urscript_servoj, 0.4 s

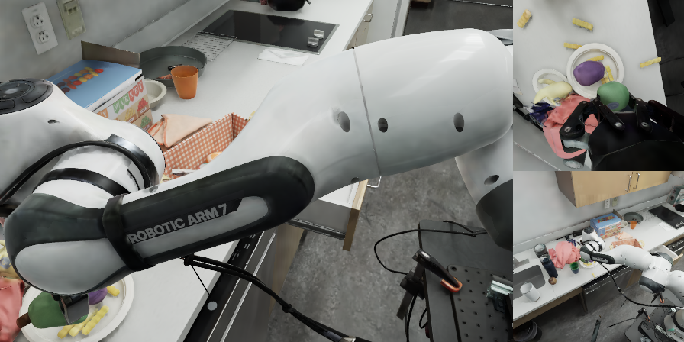R joints 28 51 -23 -63 20 120 -48, 786 192 296, 16 4 -99, -79 60 -11, 60. Camera 446 450 819, 16 -75 -65, -98 -21 0
servoj([0.4802, 0.8817, -0.3980, -1.0943, 0.3437, 2.0921, -0.8319])
rq_move(82)

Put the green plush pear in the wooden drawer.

servoj([0.4778, 0.8915, -0.3970, -1.0782, 0.3445, 2.0905, -0.8294])
rq_move(197)
